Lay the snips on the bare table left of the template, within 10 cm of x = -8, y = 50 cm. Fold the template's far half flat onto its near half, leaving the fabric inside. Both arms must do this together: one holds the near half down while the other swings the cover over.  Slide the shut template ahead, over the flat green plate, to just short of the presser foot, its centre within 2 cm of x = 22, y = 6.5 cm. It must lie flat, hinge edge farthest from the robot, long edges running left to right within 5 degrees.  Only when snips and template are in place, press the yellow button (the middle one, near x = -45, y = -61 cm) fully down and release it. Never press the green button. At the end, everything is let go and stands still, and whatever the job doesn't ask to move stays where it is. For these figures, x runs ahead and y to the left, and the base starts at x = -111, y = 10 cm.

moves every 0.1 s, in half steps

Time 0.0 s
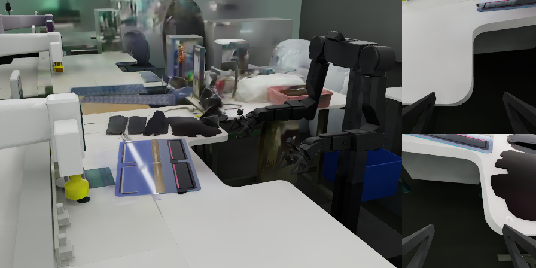C520 R546691778420556478466488593099e653665825 L592687651425553461463516592099e704665687

R506486513501494498500 L503492499 B500500502
R514476526501490496500 L502482505501502498500
R522444561503482499500 L504472506
R531428596505474498500 L506460502501502503500
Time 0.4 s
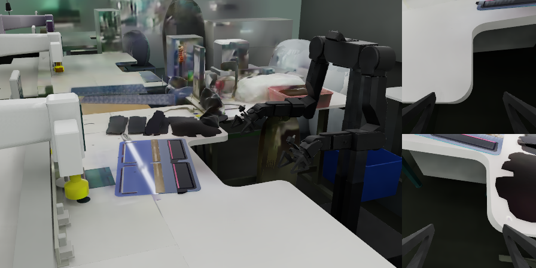C520 R551685780427560467453491588099e654662834 L593686652426555462464515592099e705664687

R538430629511470500495 L518450498503500499500
R542440635511468500495 L528444493503500497500
R551470640510466495491 L534438493503500499493
R554488643511466493494 L540442489503500497493
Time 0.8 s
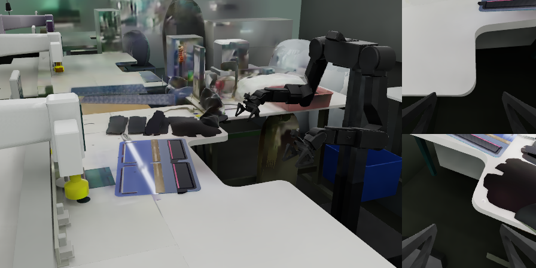C520 R559675800437561452434490574092e658650859 L597678651428559463464513592096e707664685

R552498649512468492490 L552452491507502494486
R553504652512470490494 L562456489505500491490
R552508655512472490491 L567462486505500491484
R551504651510470489494 L565464490507500492490
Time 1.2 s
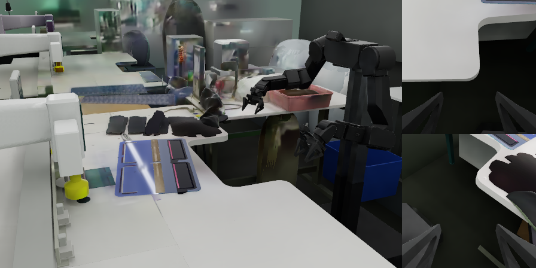C520 R573673827457566438413490549078e662625883 L610672649434568470465507593074e715662682

R548504654511472487490 L569468487505500491483
R545502657512472490493 L568470489507500492488
R546500653512472490490 L568476489506500489483
R545496649510474489494 L562476489505500491490
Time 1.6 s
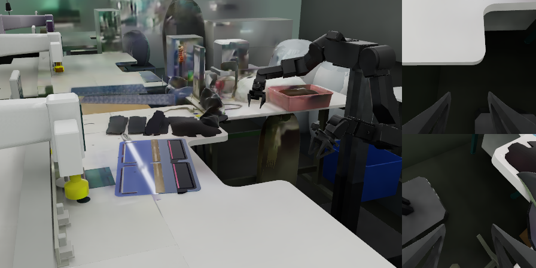C520 R585674854478571433403492523065e659606892 L623668647440576475465503594051e723659679

R547490643508472490491 L559478490505502491485
R550488642510470489494e431360519 L559478490505500491491
R559502635516470485491 L548480490503500492490
R557504628516472485495 L536484494501502496495e540470466
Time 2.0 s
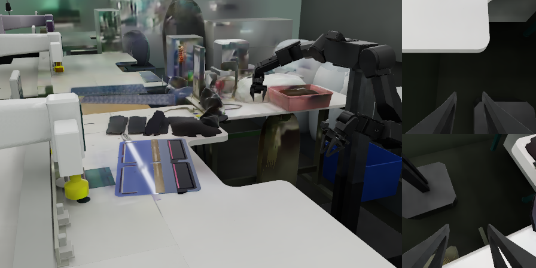C520 R593671876495574432400495502055e649586895 L632666645444580479465500594037e729657677

R543504597508482490494 L529488498501502496493e538468461
R534502583510488491500 L530492498498504493500
R514500548508494496500 L512494513
R501498526507500498500 L507498511
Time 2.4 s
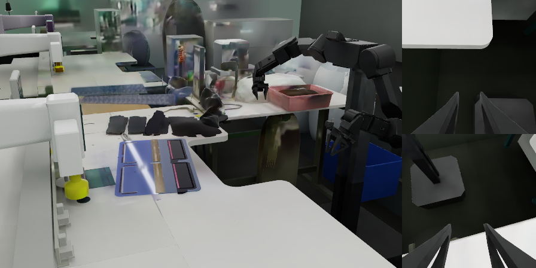C520 R600671890506575434400500490049e643580894 L637664644446582480464499593031e735652671

R498498510 L501498509
R498498510 L502498507e505494493
R498496510 L502498507
R497496508 L504498508
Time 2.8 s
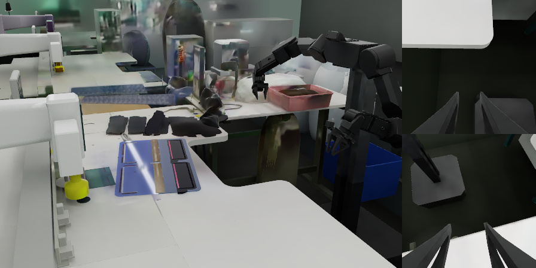C520 R600671891507576435400500490049e643580894 L637664643446582480464499593031e735652671

R499498504 L499500508
L500500506
hold
hold
